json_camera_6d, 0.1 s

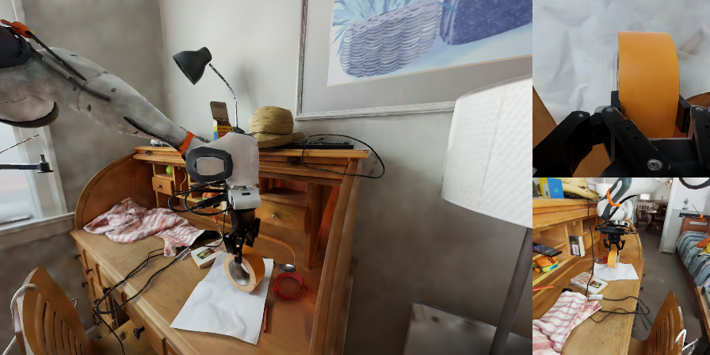R -65 225 499, -1 98 18, 51 -15 85, 49. Camera 435, 1 -98 -19
{"arm": {"position": [-0.065, 0.225, 0.499], "rotation": [-0.859, -0.101, 0.502, 0.512, -0.153, 0.845], "gripper": 0.049}}

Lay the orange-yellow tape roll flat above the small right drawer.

{"arm": {"position": [-0.065, 0.222, 0.498], "rotation": [-0.867, -0.094, 0.490, 0.499, -0.177, 0.848], "gripper": 0.009}}
